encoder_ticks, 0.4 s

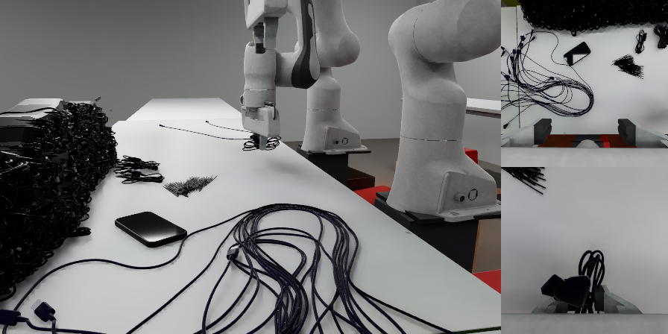R joints 23 6 13 -167 -10 173 79, 259 -101 59, 0 0 -100, 20 -98 0, 17. L joints 1 -39 -1 -158 1 119 46, 329 310 307, 0 3 -100, -2 -100 -3, 78. Camera 468 1012 261, -16 -96 -23, -99 16 0
2308,2119,2199,150,1934,4011,2950,17,2055,1605,2040,249,2059,3403,2568,78

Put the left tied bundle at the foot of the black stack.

2305,2103,2205,142,1944,4003,2941,15,2055,1605,2040,249,2059,3403,2568,78
